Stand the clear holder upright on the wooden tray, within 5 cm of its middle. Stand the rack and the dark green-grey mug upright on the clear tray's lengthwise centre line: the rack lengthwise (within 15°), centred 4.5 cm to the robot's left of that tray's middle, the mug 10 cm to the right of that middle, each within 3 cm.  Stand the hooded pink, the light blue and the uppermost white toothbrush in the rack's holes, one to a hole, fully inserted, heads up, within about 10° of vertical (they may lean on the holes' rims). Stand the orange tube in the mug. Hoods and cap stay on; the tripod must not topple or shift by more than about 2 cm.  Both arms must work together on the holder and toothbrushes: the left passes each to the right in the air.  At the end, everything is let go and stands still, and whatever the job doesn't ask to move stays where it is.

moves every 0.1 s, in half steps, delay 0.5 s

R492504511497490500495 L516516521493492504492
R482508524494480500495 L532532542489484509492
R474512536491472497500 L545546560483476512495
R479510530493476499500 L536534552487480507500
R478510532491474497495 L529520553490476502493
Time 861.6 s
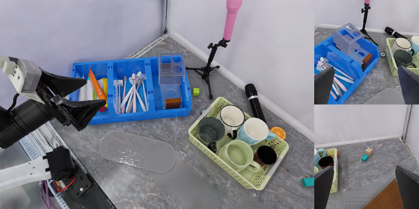C563 R575610209579487560561509421086 L463599308575499566565485426085

R475512534490472499495 L526508556491474497493
R471512539489466497500 L534510566490470496494
R475508532490474496500 L528508555491474497500
R475506532491472494495 L529506556493474496492
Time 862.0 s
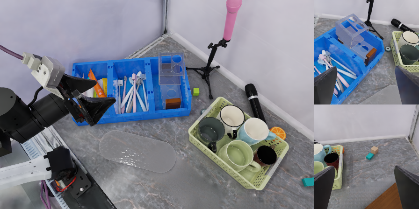C563 R572611212574488566567508426083 L468607312571511570570487430077

R471504533491470494495 L529498556494472494493
R467504537491466494500 L534494566493468493495
R475500529494474494500 L525480555497474489500
R474498530494472492495 L528478558497474489493
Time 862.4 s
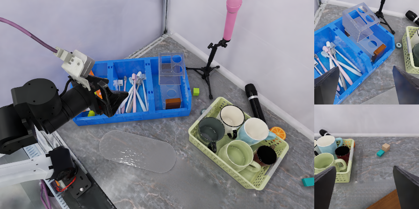C563 R570613217565492575576506435079 L474614320562522575578488439071

R472494529494470492495 L529484559497472492493
R469494534494466492500 L538480570496468493494
R476488527497474492500 L531476557498474490500
R472482529498472490495 L529486559496472493492
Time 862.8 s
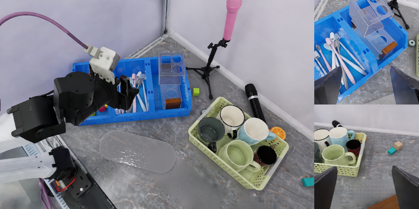C563 R566616222555496584584503446076 L481623328551534579585490449064

R469476529501470487495 L528486560496470493493
R467474535501466487500 L538490573494466497495
R474466527504472487500 L524496556496472499500
R471462530503472486495 L518504553493472502493
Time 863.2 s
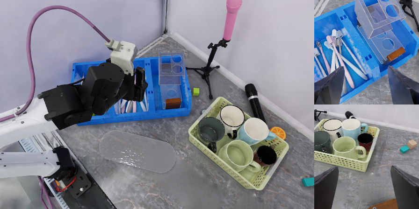C563 R562620227541503591591502459073 L488630337539543581591493460057

R468456530505470483495 L518502556492470503493
R465454536505466483500 L532502570492466503494
R469456529507472484500 L519504555494472503500
R468460530505470486494 L514514549490472507492
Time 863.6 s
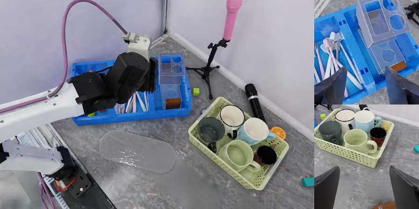C563 R559624231529508595595502470069 L495634345529548583595494471050

R467456532507468484494 L512510551492470509493
R464458537507462484500 L528506569490466507495
R469454529508470486500 L514508552493472507500
R464464537505464486495 L489504528496480507500
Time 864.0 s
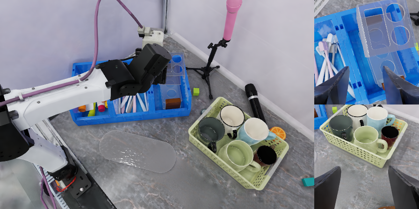C563 R557625234520511597598501480066 L501638352519554582598495480043

R455464543503456486495 L473486508500486506500
R449464553503448486493 L476466507506490500500
R446470556500444486495 L482462510508492497500
R442484555497442489493 L486460512508492497500
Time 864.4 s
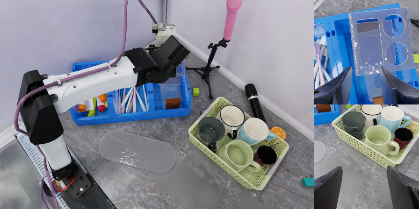C563 R554627239507515599600500493062 L508644360508560580600499491036

R440488551497442489495 L487462510507494496500
R439484549497440489492 L490464507507494496500
R440486548496440490494 L493476504504498496500
R439490546494440492492 L494484500
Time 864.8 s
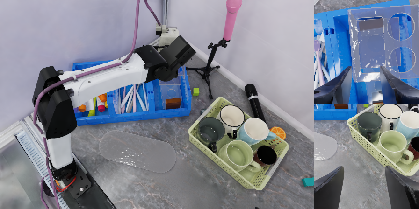C563 R549627246489518598599500511057 L507648361502563577600503495036

R439496544494440494495 L499488499
R451492525499454496500 L500494497
R454492519499458496495
R456490513500460497495 L501508499
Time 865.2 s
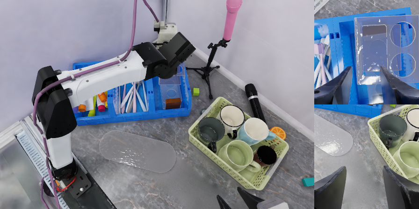C563 R543630255465525590593500536050 L506645363500561579600502498036

R456484519500460497500 L504510499
R463486512500468500500 L504510499
R466490503499472501495 L504508499
R469484501500474503495 L503508500
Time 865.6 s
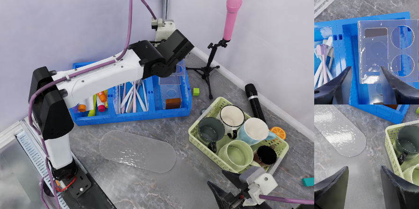C563 R537632263446531578582501557044 L505642363501560580600501499036

R469478506501474501500 L503508500
R469480506501476501500 L503508500
R469484503500476503500 L504508499
R469484503501478504500 L501508499
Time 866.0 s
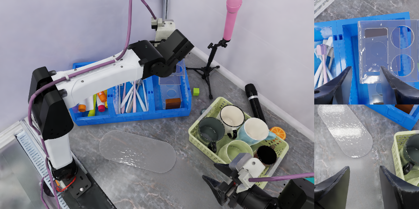C563 R533634267435535568573503568041 L505642363501560580600500499036

R472482503501478504500 L501508499
R476480499503482506500 L501508499
R477476495503486506500 L501506499
R480474492506490506500 L501504499
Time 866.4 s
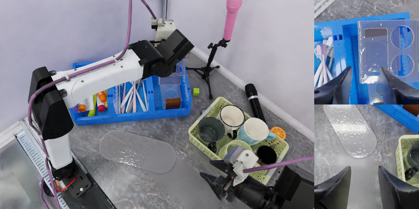C563 R532635270431536562568503573038 L505642363501560580600500499036

R481472493506490506500 L501504499
R483470495507490507500
R483470495507490507500
R484474496506492506500
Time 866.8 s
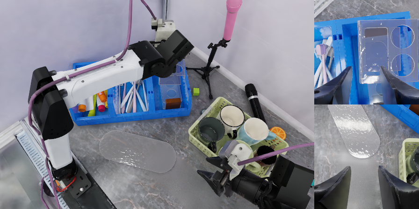C563 R530636271427538557563504577038 L505643363501560580600500499036

R489482497504496504500
R491492497
R497494497
R501496499
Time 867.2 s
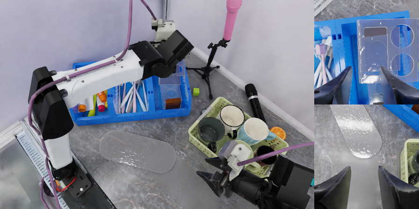C563 R529635271426537556562504579038 L505643362501560580600500498036

hold
hold
L495516517499498501500
L491528530
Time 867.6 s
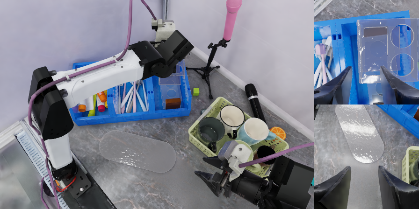C563 R528633271424535555560504580038 L505643362501560580600500498036

L489532534
L491540536
L499540530
L505536524499500499500
R501506499 L505528521
R501508499 L503524520
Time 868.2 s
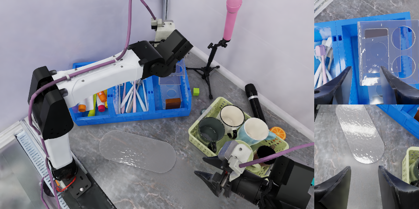C563 R528633271424534555560504580038 L504644365501560580600501499036

R500506500 L503522517
L502524516
L502528516
L500528517
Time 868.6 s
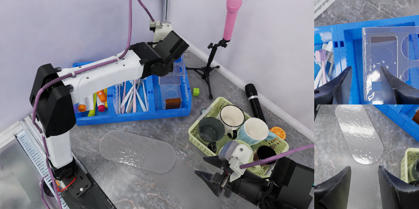C563 R527632271424534555560503580038 L503649368500561579600501499036

L500524514
L500518511
L500514508
L500510508
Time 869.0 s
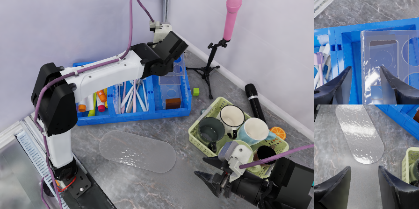C563 R527632270424534555560504580038 L504651369501561579600500499036

L500510508
L499512507
L499512507
L499510507
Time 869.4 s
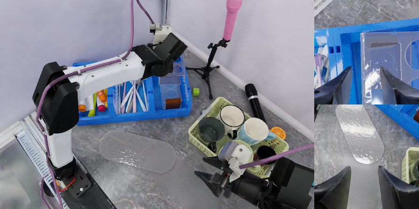C563 R527632270424534555560504580038 L503653370501561579600500499036

L499506504
hold
L503496500
L501496499
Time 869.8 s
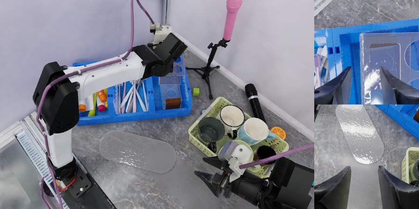C563 R527632270424534555560504580038 L504653370501561579600500499036

hold
hold
hold
hold
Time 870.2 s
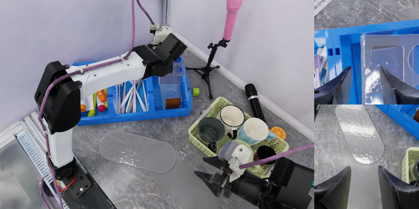C563 R527632270424534555560504580038 L503655371500561579600501500036

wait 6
L500498500500500500463
L500496500500500500463
L501498499500500500477
L500498500500500500489
L500496500501500499489
L500496500500498500489
L500462500
L500426500
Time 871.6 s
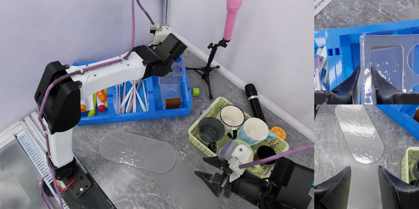C563 R528632270424534555560504580038 L503655371500561579600501499011

L501390499501502499490
L504376496503504497490
L501404467501520501490
L499432443499536504490
L500462422497550506490
L506464411500558503490
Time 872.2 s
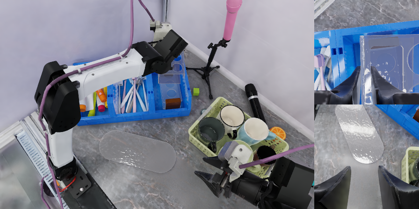C563 R528632270424534555560504580038 L503649371500562579600501499011

L515460415504562496490
L526458422507562490490
L531462427508564489490
L534464427508564489490
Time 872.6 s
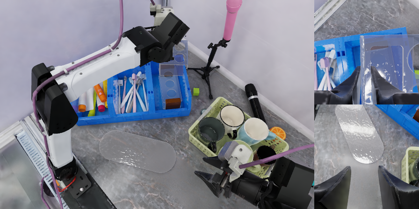C563 R528632270424534555560504580038 L504637369506562578600501492011

L533466426507564487490
L534464424507564487490
L533464420507564487490
L534464419507566487490
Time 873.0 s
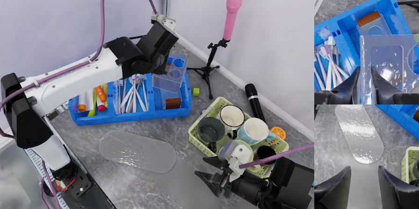C563 R528632270424534555560504580038 L503636355525565572594504465011

L533466417505566489490
L531468416505566489490
L530472415505566489490
L525476410504566490490
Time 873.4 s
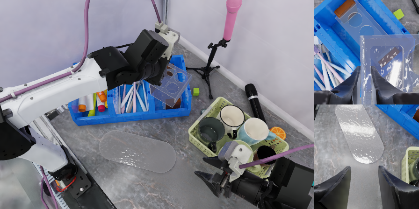C563 R528632270424534555560504580038 L505634342546566560578502437011

L524476409503568489490
L522476408501568490490
L520480405500568492490
L515484401501568493490
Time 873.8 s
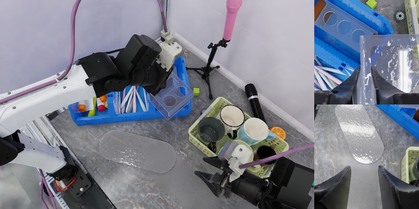C563 R528632270424534555560504580038 L507632332560565546560501420011

L514484399500568494490
L512482398498568493490
L510482398498570493490
L511476399500570492490
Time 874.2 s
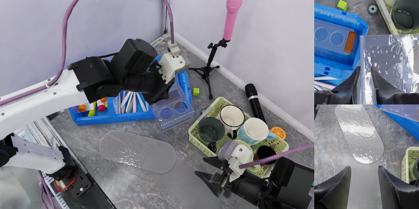C563 R528632270424534555560504580038 L510630320573564525532501405011

L514470399498570490490
L515466401498570487490
L516470426497552489490
L513480432496548493490
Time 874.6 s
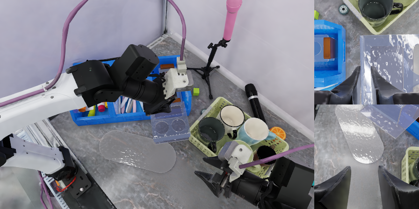C563 R528632270424534555560504580038 L511631307576565502503500400011

L509486436496544496490
L510482435494544494490
L508482446494536494490
L508482452493532493490
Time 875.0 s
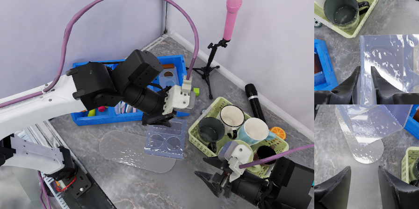C563 R528632270424534555560504580038 L512629296575564483478501403011

L508482457493530493490
L508484457493528493490
L508484457493528493490
L506482459493526493490
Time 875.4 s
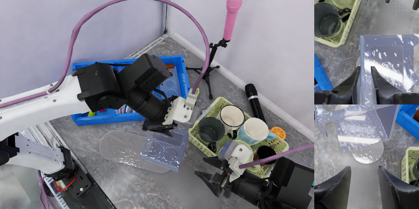C563 R528632270424534555560504580038 L513629289570564469459501409011

L506482459493526493490
L508480460491524494490
L506482465491520494490
L505484472491516494490
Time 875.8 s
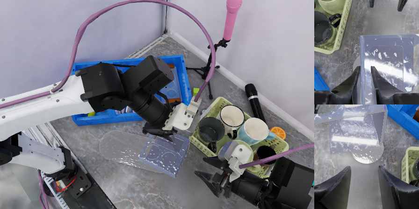C563 R528632270424534555560504580038 L513629285567564463451501413011

L504486476491514494490
L504486479491512494490
L504484479491510494490
L505484480491510494490
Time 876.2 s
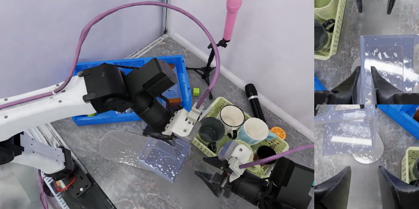C563 R528632270424534555560504580038 L513628283565564459446501416011

L505486483493508496490
L504490487494506497490
L501496490
L499500496
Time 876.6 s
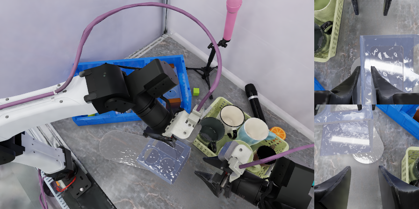C563 R528632270424534555560504580038 L513628282564564458444501417011

hold
hold
hold
hold
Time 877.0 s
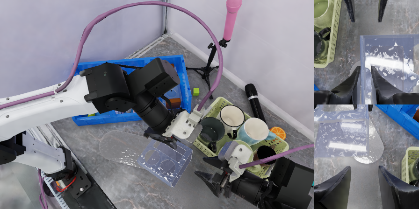C563 R528632270424534555560504580038 L514626280564561454441500419011

R485502510499498501500
R471502519496498504500
R469504520
R469504523
R475502523
R478504523
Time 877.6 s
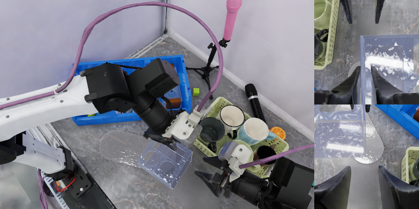C563 R528632270424534555560504580038 L514626279563561452440499420011

R482506519
R485510516
R487512513
R487514513
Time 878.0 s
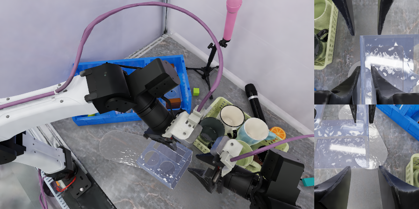C563 R523633273422534553558506581038 L514626279563561452440499420011

R485514513
R483516512
R487516510
R490516507
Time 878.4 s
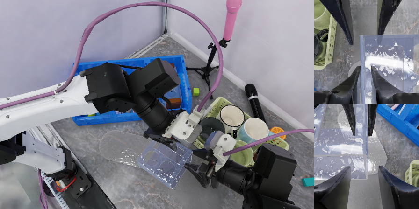C563 R520632275423533554559505581038 L514626279563561452440499420011

R496516504
R499516501
R497516500
R497516500
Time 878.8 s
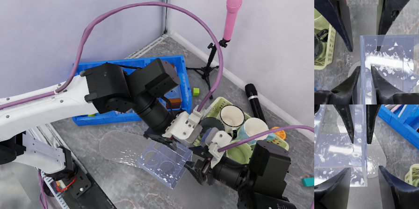C563 R518632277423533554559505581038 L514626279563561452440499420011

R497516500
R497516500
R499512499
R499506499
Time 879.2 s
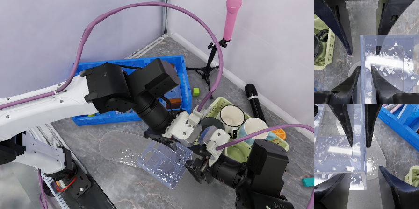C563 R517632278423533554559505581038 L514626279563561452440499420011

hold
hold
hold
R499498499500500500462
R499498499499500501462
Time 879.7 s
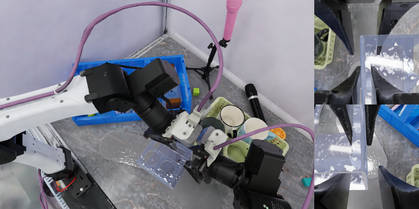C563 R517634278423534554559506580038 L514626279563561453440500420011

R500498500500500500476
hold
hold
hold
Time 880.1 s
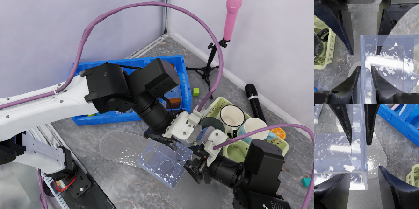C563 R517634278423534554559506580031 L514626279563561453441500420011

L503498500500500500523
L503498500500500500523
L503498500500500500521
L501500501
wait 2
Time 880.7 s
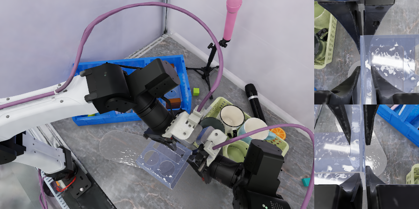C563 R517634278423535554560506580004 L514627279563561453441499420012

hold
hold
hold
L489472509
